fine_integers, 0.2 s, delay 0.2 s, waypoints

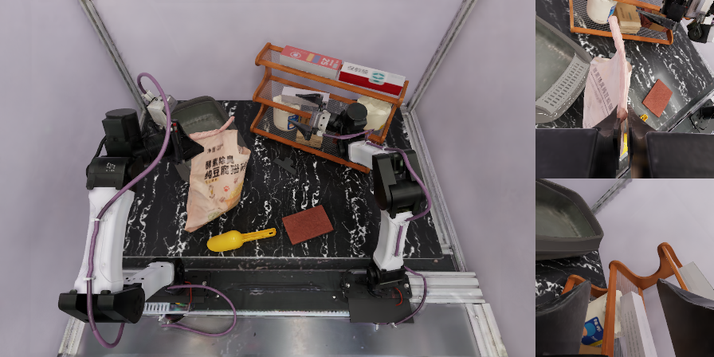R 496 -62 249, 27 96 12, 54 -25 80, 75. L 276 200 345, 68 -61 -40, -50 -79 37, 5. Camera -174 4 948, 51 2 -86, 1 -100 -2
49640,-6234,24911,-8464,-17318,-21336,7538,27554,20030,34500,21949,-3565,12237,475

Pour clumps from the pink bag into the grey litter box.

49538,-4768,26472,-6668,-17894,-22077,7474,26484,19822,39936,21216,-3443,13329,0
